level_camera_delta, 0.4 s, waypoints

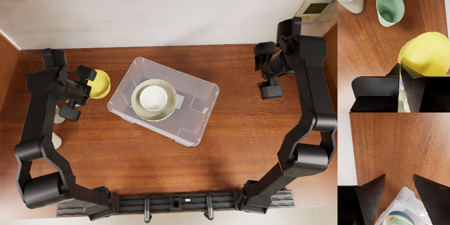R 330 579 368, 4 96 29, 11 28 -95, 50. L -308 622 309, -3 95 31, 35 -29 89, 0. Camera 794, 0 93 36, 100 0 0

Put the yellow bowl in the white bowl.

R500500500500500500499 L519448506507490500499
